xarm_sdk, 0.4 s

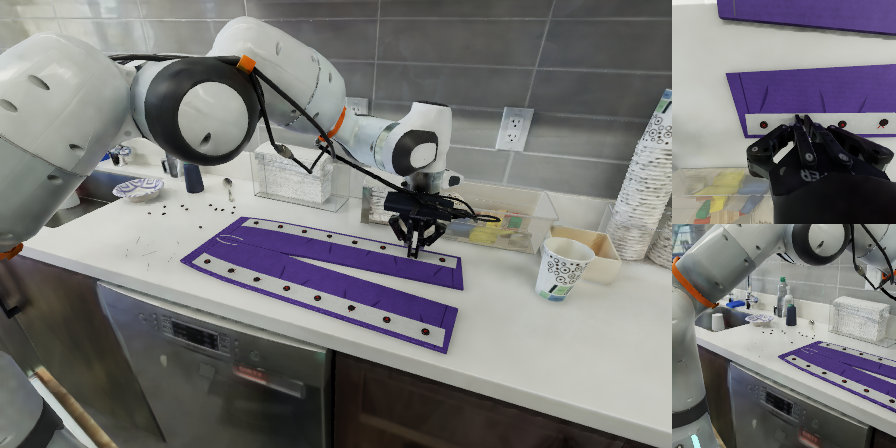R 715 -250 21, 0 -2 -100, -19 98 -2, 13. Camera 28 -467 481, 74 47 -49, 55 -84 1
arm.set_servo_cartesian([714.7, -250.4, 21.2, -178.9, -0.4, -169.3])
arm.set_gripper_position(126)

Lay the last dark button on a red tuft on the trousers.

arm.set_servo_cartesian([720.4, -244.2, 27.1, -179.7, -0.1, -169.0])
arm.set_gripper_position(0)
